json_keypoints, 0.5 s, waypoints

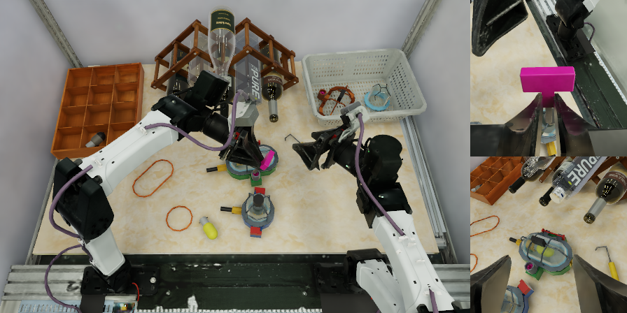R 286 -180 245, 75 66 -11, 62 -74 -26, 64. L 220 -66 258, -42 -87 -26, -90 38 19, 12. Camera -153 -37 957, 48 4 -87, 0 -100 -4
{"right": {"points": [196.0, -258.9, 257.8, 259.8, -148.9, 255.6, 311.6, -211.5, 233.8]}, "left": {"points": [270.2, 38.7, 288.6, 205.2, -59.6, 260.6, 233.9, -71.7, 254.6]}}

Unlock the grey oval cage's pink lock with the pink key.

{"right": {"points": [161.5, -246.8, 258.7, 181.6, -120.6, 269.9, 259.1, -164.0, 250.4]}, "left": {"points": [270.1, 38.6, 288.6, 210.5, -61.8, 259.6, 228.5, -69.5, 255.7]}}
